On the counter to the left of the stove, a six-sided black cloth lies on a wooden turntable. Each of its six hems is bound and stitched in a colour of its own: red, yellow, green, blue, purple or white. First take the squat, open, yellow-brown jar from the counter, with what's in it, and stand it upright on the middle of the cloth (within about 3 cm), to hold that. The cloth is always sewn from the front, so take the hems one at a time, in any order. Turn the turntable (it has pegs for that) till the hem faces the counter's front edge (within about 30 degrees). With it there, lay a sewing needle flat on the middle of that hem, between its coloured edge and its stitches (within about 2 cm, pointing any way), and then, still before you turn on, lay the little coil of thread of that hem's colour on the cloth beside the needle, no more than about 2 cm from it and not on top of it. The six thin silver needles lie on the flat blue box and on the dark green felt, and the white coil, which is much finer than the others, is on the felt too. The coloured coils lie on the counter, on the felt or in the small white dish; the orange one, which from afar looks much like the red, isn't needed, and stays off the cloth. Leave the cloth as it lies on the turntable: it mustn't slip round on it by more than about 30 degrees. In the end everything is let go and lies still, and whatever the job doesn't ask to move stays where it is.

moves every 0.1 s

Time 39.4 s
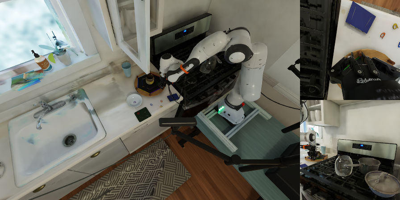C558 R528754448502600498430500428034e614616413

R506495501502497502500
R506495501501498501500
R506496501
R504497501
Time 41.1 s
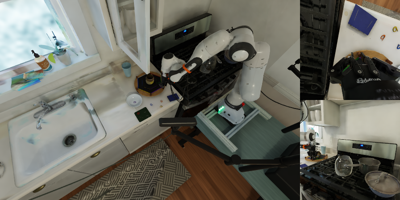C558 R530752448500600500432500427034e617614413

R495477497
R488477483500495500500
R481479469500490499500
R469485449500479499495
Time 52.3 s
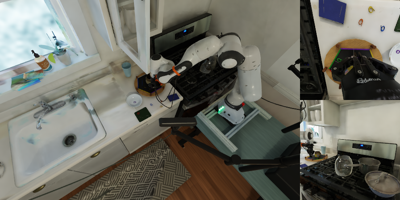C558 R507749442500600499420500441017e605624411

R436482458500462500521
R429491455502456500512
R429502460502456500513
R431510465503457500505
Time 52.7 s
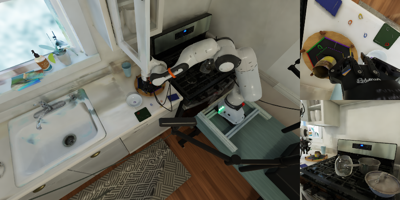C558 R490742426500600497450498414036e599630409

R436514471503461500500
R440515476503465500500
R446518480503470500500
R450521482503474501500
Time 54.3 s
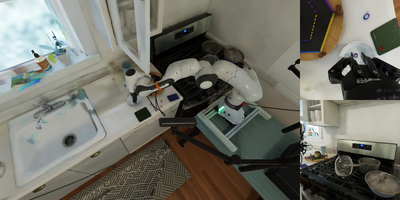C558 R467757413502600498501497400037e583663407

R494509501503498501500
R494509501503498501500
R494510501503498501500
R495510501503498501500
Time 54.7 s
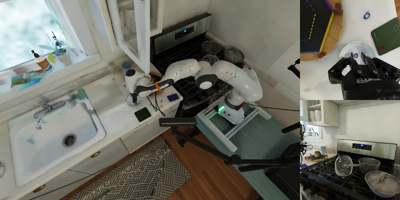C558 R467758413502600497501497400037e583664407

R495510501503498501500
R494509501503498501500
R494508501503498502500
R494507501503498502500
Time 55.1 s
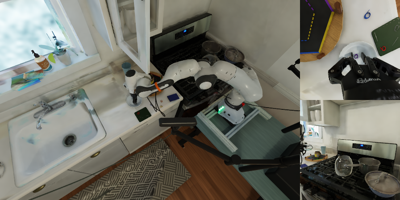C558 R467759413502600497501497400037e582665407

R494506501503498502500
R494506501503498502500
R494506501503498502500
R494506501503498502500
R494505500
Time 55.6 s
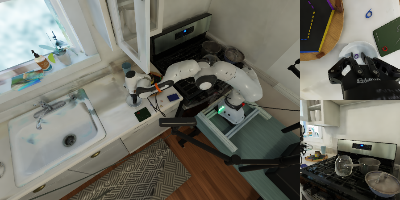C558 R466760413501600500503500400037e582665406

R495503500
R497502501
R499502502
R500502501
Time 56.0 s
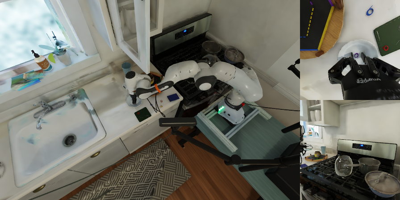C558 R465761413500600500504500400037e582666406

R501502501
R501502501
R501502501
R501502501
R501502501
R501502501
R501502501
R501502501
R501502501500501500464
R501502501500501500464
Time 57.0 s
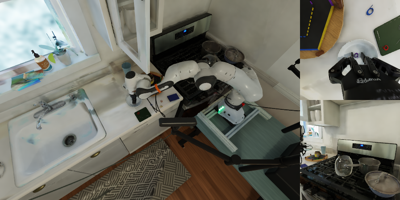C558 R465760413500600500503500400029e582666406

R501502501500501499466
R503502501500501499476
R503503501500500499485
R503503501500500499486
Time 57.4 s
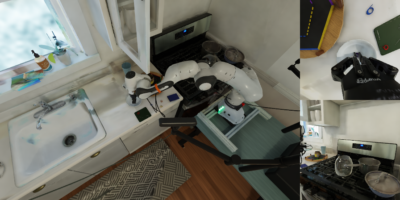C558 R464760413500600500503500400014e582666406

R503503501500500499486
R503503501500500499486
R503503501
R503503501
R503503501
R503503501
R503491501500502499490
R504479502500504499490
R508466505500509499490
R513452507499514499490
R521445509499518499490
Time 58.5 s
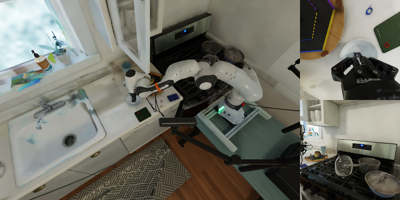C558 R465757416499600502495502400014e583663406

R529443509498520498490
R539451512497522498490
R546459514497524498490
R554470519497528499490
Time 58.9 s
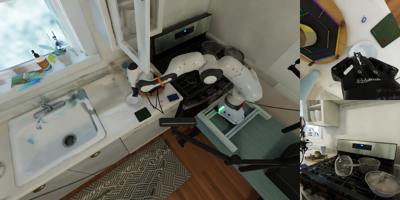C558 R469748421500600502476502403014e586652408

R561477522497532499490
R570482525497536499490
R576484527497540500490
R578487527497539500490
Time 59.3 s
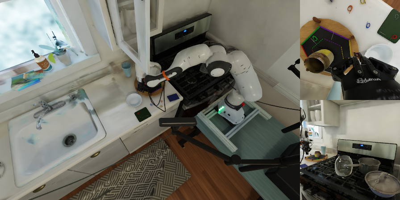C558 R486747434501600502441502419014e594637410

R578490526497538500490
R567494518497530501490
R555497511497524501490
R538499500497516501490
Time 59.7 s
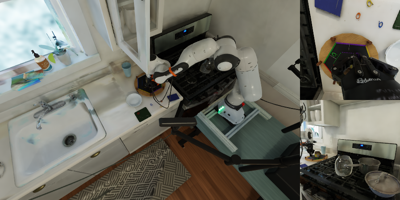C558 R503750444502600502420503440014e602627411

R525500493497511502490
R513498489497507502490
R507496488497504502490
R504491489498503501490
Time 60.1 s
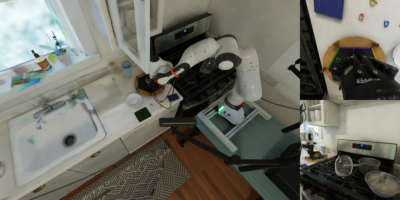C558 R507754445501600502416502445014e603626411

R503489489498502501490
R503489489498502501490
R503489489
R503489489
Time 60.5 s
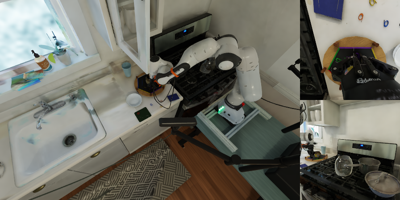C558 R507754445501600502416502446014e603626411

R503489489
R503490489
R502490492
R501492495
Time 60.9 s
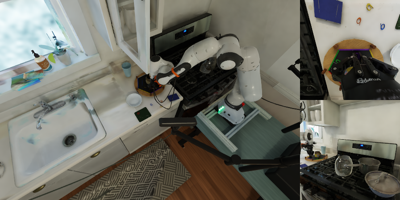C558 R508752442501600500415501447014e604625410

R500495499
hold
hold
R500503501
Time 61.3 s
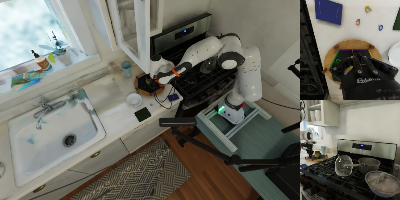C558 R508751442500600500415500447014e605624410

R500502501
R499502502
R499502502
R499502502
R499502502
R499502501
R499502501
R498501501
R498501501
R498500501
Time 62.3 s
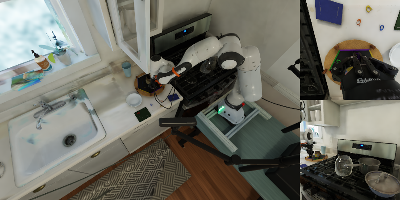C558 R508751442501600500415501447014e605624410

R498500500
R498500500
hold
hold
hold
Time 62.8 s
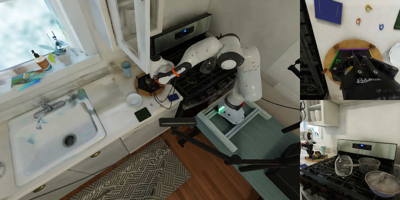C558 R508751442500600500415500447014e605624410

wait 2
R499501500
R498503501
R498505501
R499506501
R499506500499499500514
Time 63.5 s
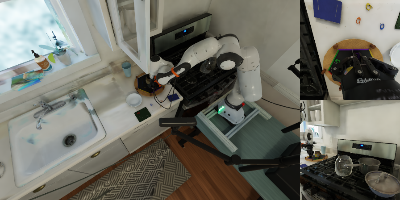C558 R507753442501600500415501447014e604625410

R499504500499499500510
R499502500499499500510
hold
R499488499499502501500
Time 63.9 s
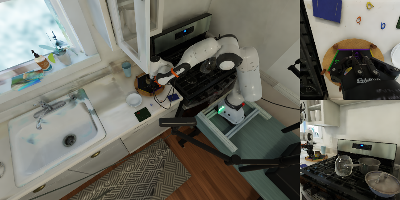C558 R507753443501600500415501447024e603625410

R499475498499504501500
R492459483499514500510
R488445469500524500510
R484468458500530500508
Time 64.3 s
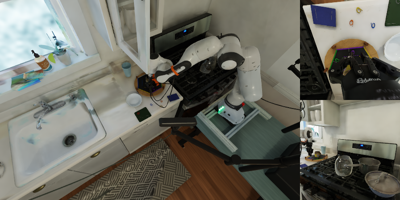C558 R503744439500600499409500459034e604624409

R483498452501531500500
R490524465501526499500
R496538481501520499500
R497535497502513500500
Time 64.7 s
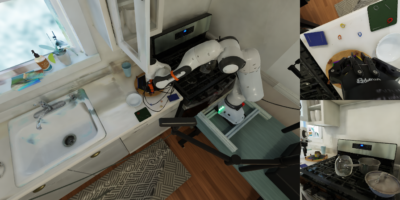C558 R501746427502600498402501479034e603625404

R497527506502507501500
R501514508502501502500
R505505506501497502500
R513499506501492503500
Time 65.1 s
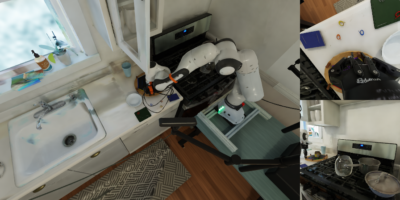C558 R501753428502600499402502481034e601627404

R522498507501488503500
R536497511501483502500
R547495514500479502500
R555494520500475502500
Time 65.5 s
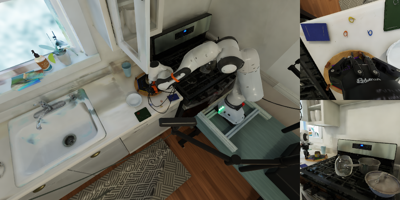C558 R506755430502600499405501468034e602625405

R558493525501473502500
R557492531501472502500
R554492535502471502500
R545493534502474502500
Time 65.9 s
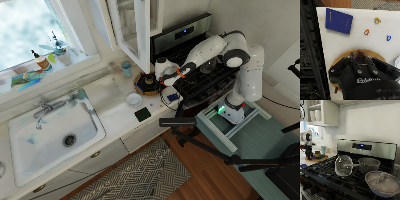C558 R521754440502600498419500442034e610619410

R537494531502478502500
R527495523502483502500
R520495516502486502500
R514495508502490502500
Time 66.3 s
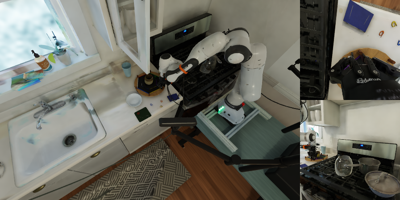C558 R527754448502600498429500430034e613617413

R511495502502494502500
R509495499502496502500
R509495499502497501500
R509495499502498501500
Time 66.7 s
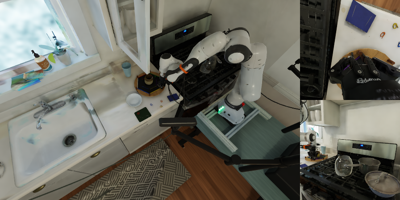C558 R528754448502600498431500427034e614617413

R508495500502498502500
R508495500
R507496500
R505497500
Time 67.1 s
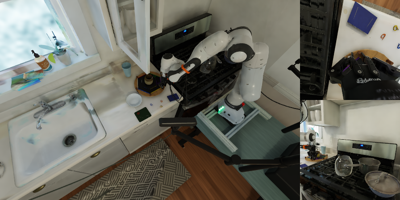C558 R529753448500600499432500426034e616615413

R502499501
R499500501
R497501501
R497502501
R497502501
R497502501
R497502501
R497502501
R497502501
R497502501
R496497500
R495493498
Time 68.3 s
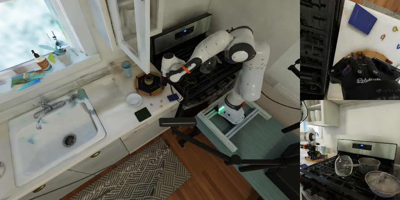C558 R530752448500600499432499426034e617614413

R495485498
R496478496
R505472486500504498500
R513467476500508498500
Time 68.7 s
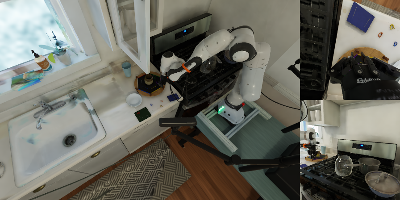C558 R527748448498600500432499427034e618613412

R528472452500521498491
R542479432499532498491
R551499424499538497493
R553516427499539498500
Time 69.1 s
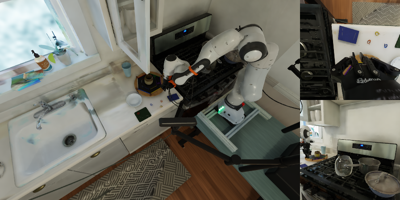C558 R534745431500600499414500449025e625609407

R542526449500532499500
R531531468501524500500
R519525486501516500500
R511519495501511500500
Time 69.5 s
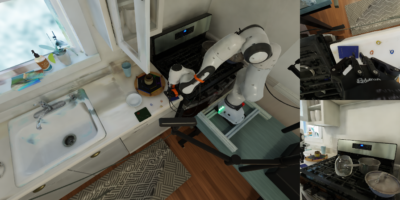C558 R542753421500600499405500469025e626608404

R505513499500507500500
R503510499500504500500
R502508499500503500500
R502507499500503500500
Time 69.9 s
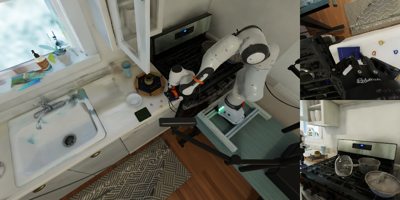C558 R543756421500600500404500471025e624609404

R502506498500503500500
R503506498500503500500
R503506498500503500500
R503506498500503500500
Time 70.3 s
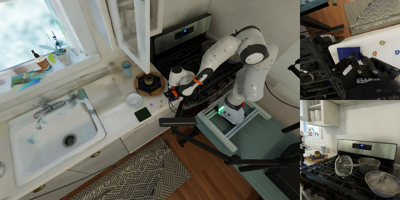C558 R543758421500600500404500471025e623609404

R503506498500503500500
R503506498500503500500
R503505497500503500500
R503503497499503500500
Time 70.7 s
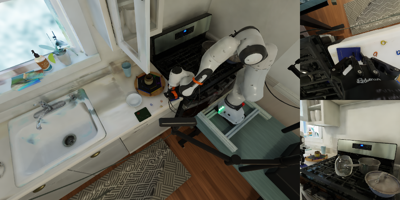C558 R543759421500600500404500471025e622610404

R503503497499503500500
R503503497499503499500
R503503497499503499500
R503503497
R503503497
R503503497
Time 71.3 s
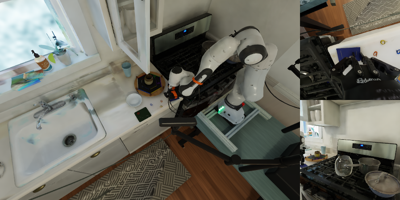C558 R543759421500600500404500473025e622610404

R503503498
R503503498
R503503498
R503502498
R503502498
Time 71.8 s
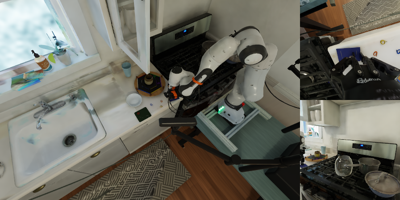C558 R543759421500600499404500474025e622610404

R503502498500500499476
R503502498500500499476
R503503498500500499478
R503503499500499499487
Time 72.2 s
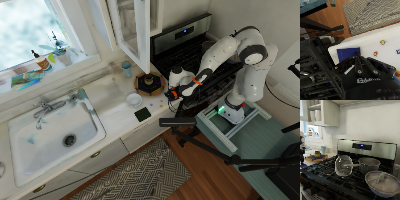C558 R543759421500600499403500474002e622610404

R502503499
R501502499
R501502499
R501502499
R501502499
R501502499
R501502499
R501502499
R499492501
R497482502500498500500
R478474516500493500500
R458466531500488500500
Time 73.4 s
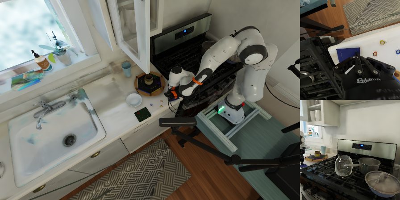C558 R543759420500600499404500473001e622610404

R439466545500484500500
R428473555500481500500
R429485555501482499500
R433495552500483499500
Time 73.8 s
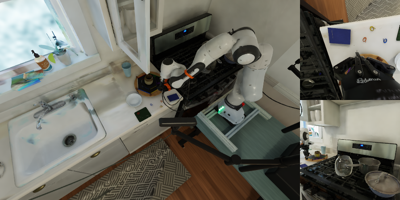C558 R527750432499600500409499460001e618613407

R443499541500486499500
R452499533500488499500
R463496525499491499500
R471492519499493499500
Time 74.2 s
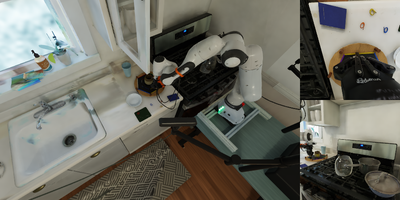C558 R513753442500600501413501450001e608621411

R480493514499495500500
R486494511499496500500
R491493509499497500500
R493492508499497500500
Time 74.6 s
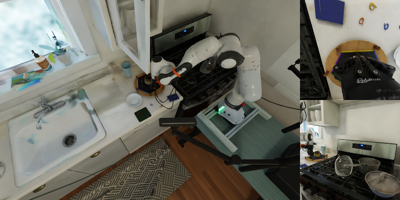C558 R510754443501600501414501449001e605624412

R494489508499497500500
R495489507
R495489507
R495489507
